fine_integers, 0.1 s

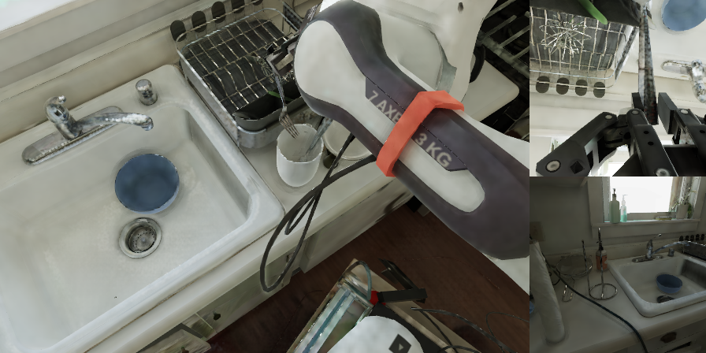R 377 -340 344, 64 -2 -77, 4 100 1, 18. Camera 106 34 816, 28 -36 -89, -78 -63 0
37664,-34006,34435,561,24478,-101,1779

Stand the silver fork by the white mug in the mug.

36246,-33903,29610,483,24386,-163,0
